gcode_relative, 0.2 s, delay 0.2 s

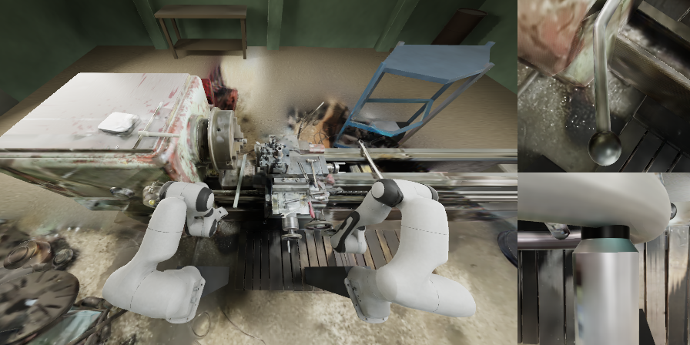R 256 -432 -179, -3 12 -99, -2 -99 -12, 9. L 368 406 -232, 7 5 -100, 57 -82 -1, 7. Camera 62 85 962, 53 0 -85, 0 -100 0

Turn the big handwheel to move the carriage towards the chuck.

T1 G91 G1 X0.8 Y13.1 Z-4.1 A-0.5 B-0.3 C-0.4 S6.8
T2 G91 G1 X0.0 Y0.0 Z0.0 A0.0 B0.0 C0.0 S8.3
